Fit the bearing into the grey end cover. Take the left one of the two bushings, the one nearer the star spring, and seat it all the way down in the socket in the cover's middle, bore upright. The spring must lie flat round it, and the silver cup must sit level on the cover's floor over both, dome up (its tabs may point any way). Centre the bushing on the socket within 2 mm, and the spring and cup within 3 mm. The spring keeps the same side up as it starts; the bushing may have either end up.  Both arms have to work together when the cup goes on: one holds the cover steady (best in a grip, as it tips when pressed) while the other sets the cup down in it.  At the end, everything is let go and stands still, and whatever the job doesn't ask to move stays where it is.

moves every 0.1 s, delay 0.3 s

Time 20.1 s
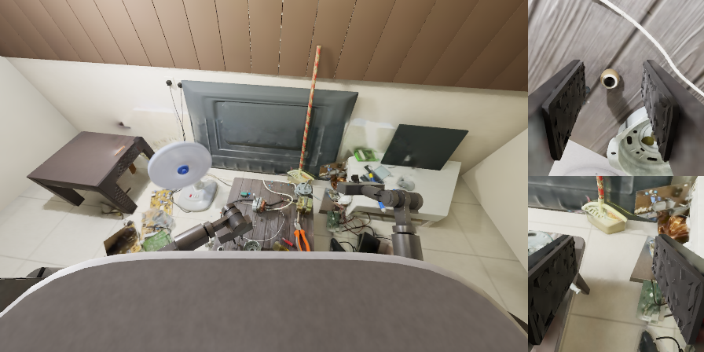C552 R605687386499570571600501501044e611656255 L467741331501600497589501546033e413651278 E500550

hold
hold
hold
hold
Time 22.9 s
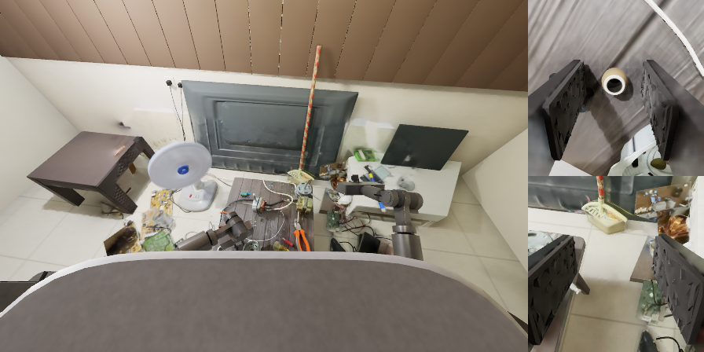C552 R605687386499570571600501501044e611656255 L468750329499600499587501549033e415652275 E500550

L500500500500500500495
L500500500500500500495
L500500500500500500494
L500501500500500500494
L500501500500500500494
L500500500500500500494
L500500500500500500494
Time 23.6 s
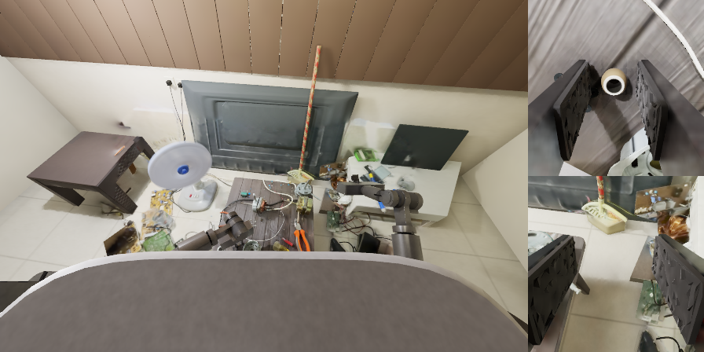C552 R605687386499570571600501501044e611656255 L468750329499600499587501549026e415652275 E500550

L500500500500500500494
L500500500500500500494
L500500500500500500494
L500501500500500500495
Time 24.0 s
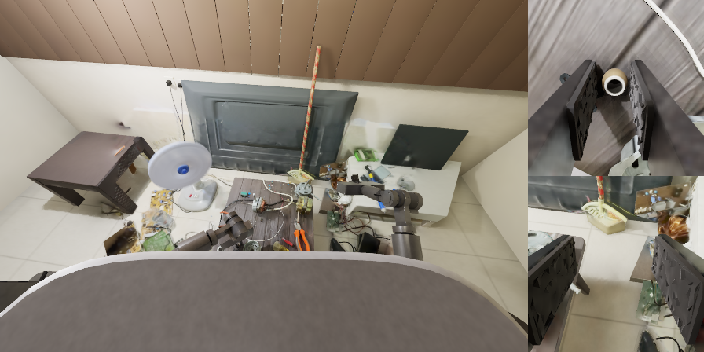C552 R605687386499570571600501501044e611656255 L467750329499600499587501549018e415652275 E500550

L500500500500500500495
L500500500500500500495
L500495500500500500507
L500488500
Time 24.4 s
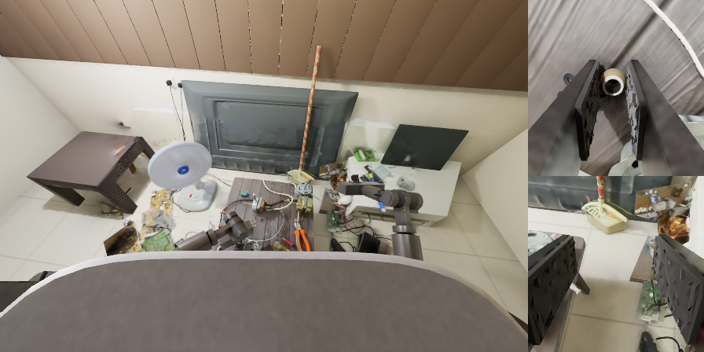C552 R605687386499570571600501501044e611656255 L467750329499600499587501549015e415652275 E500550

L500486500
L500487499
L499487499e490500504
L499487500e490500505
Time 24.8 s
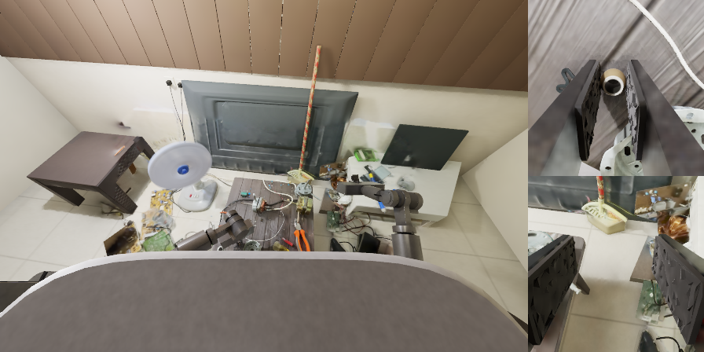C552 R605687386499570571600501501044e611656255 L469746330500600500587500549015e415652275 E500550

L498487501
L500486500
L499491500
L500497500
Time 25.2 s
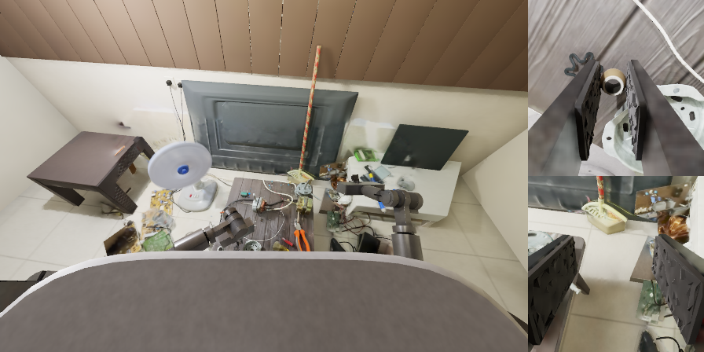C552 R605687386499570571600501501044e611656255 L469740329501600499587500549015e413652276 E500550

hold
hold
hold
L515504492e509500497
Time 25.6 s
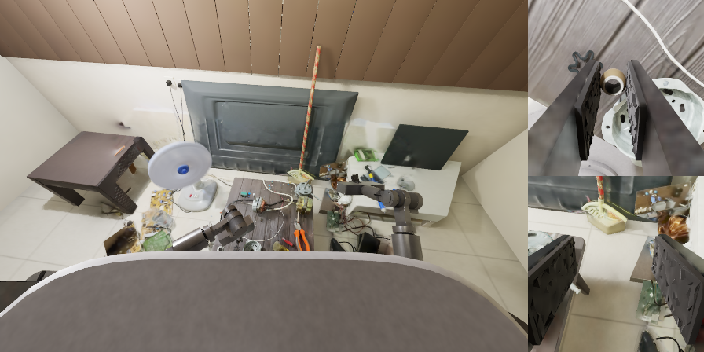C552 R605687386499570571600501501044e611656255 L469737329501600500587499549015e414652276 E500550

L544508478e530498494
L551506476e534496494
L528501487e518498497
L506500497
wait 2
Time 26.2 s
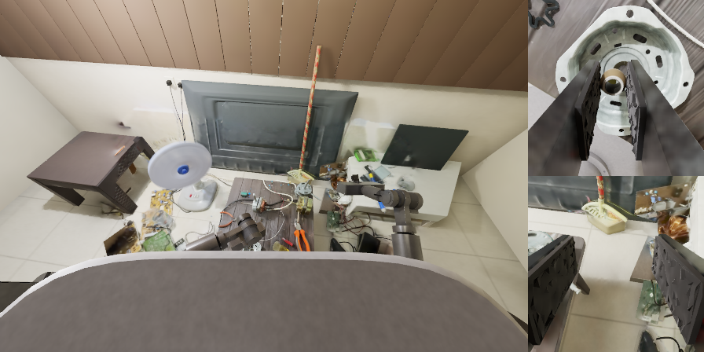C552 R605687386499570571600501501044e611656255 L484739322501600499587500549015e422651274 E500550

hold
L501505500e501500500
L504513499e503499501
L505515499e504499502
L503508500e502500501
L501501501
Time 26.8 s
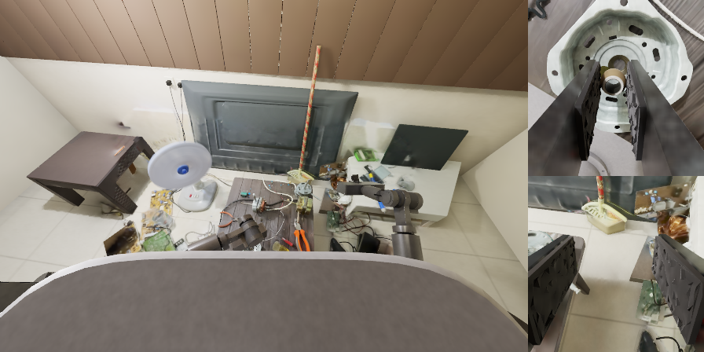C552 R605687386499570571600501501044e611656255 L484741321500600499587500549015e423651274 E500550

hold
hold
hold
hold
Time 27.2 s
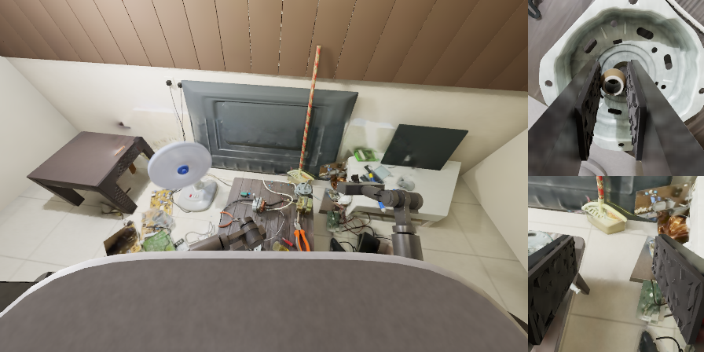C552 R605687386499570571600501501044e611656255 L483744321499600499587501549015e423650275 E500550

L502502500e501500500
L506505502e505498502
L507505502e506498502
L504502501e503499500
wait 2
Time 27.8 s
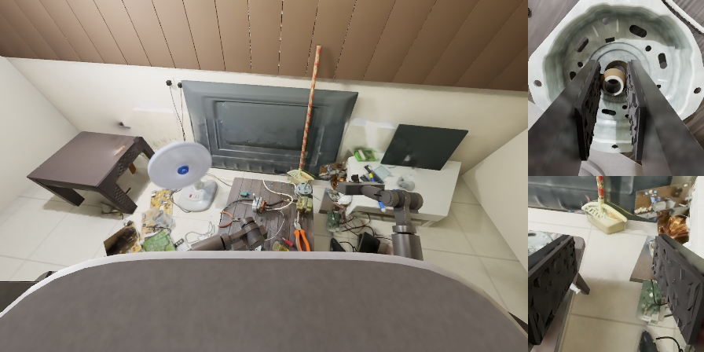C552 R605687386499570571600501501043e611656255 L485745321500600499587501549015e425650275 E500550

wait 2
L500503500e499501499
L499508500e500500500
L498509500e500500500
L499505501e500500500
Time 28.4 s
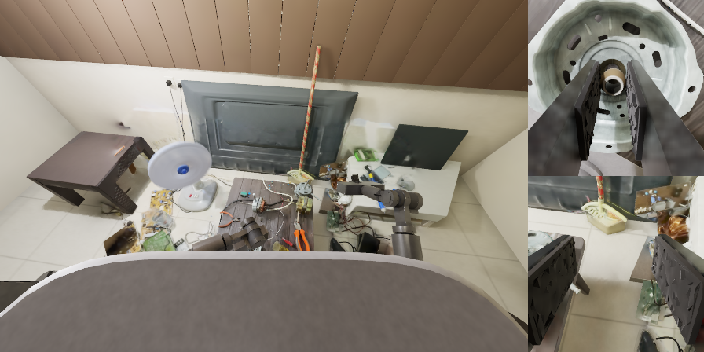C552 R605687386499570571600501501043e611656255 L486746321500600499587501549015e425649275 E500550

hold
hold
hold
hold
